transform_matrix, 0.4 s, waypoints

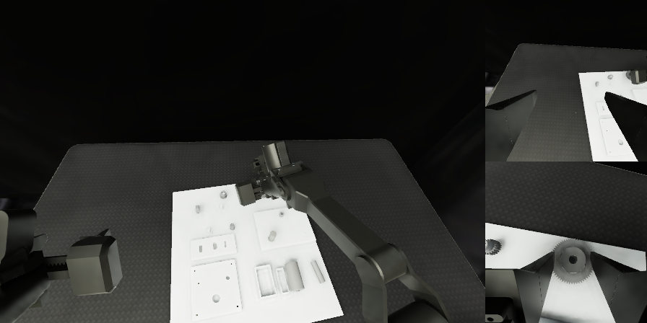R 580 -75 36, 54 16 -83, 29 -96 0, 45. L 354 254 277, 75 2 -66, 3 -100 1, 86. Camera 232 25 602, 61 -6 -79, -7 -100 3
right matrix: 0.791 0.286 0.541 0.580 0.236 -0.958 0.161 -0.075 0.564 0.000 -0.826 0.036; gripper: 0.045
left matrix: 0.659 0.028 0.752 0.354 0.024 -1.000 0.016 0.254 0.752 0.007 -0.659 0.277; gripper: 0.086

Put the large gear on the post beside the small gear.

right matrix: 0.792 0.286 0.539 0.579 0.236 -0.958 0.161 -0.075 0.563 0.000 -0.826 0.033; gripper: 0.027
left matrix: 0.658 0.028 0.753 0.354 0.024 -1.000 0.016 0.254 0.753 0.007 -0.658 0.277
